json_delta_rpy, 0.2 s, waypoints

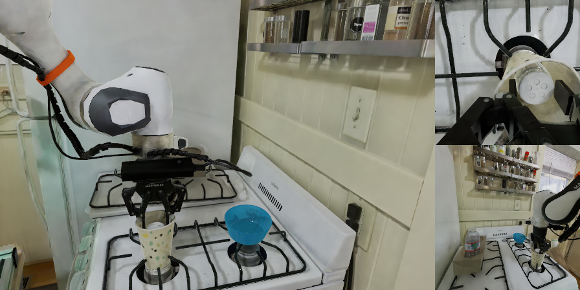R 402 19 117, -2 -12 -99, -97 24 -1, 47. Camera 261 -538 511, 44 84 -32, 89 -45 4

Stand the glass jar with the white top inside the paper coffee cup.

{"arm": {"position": {"x": -1.6, "y": -0.2, "z": 1.3}, "rotation": {"roll": 0.0, "pitch": 0.4, "yaw": 0.0}}}
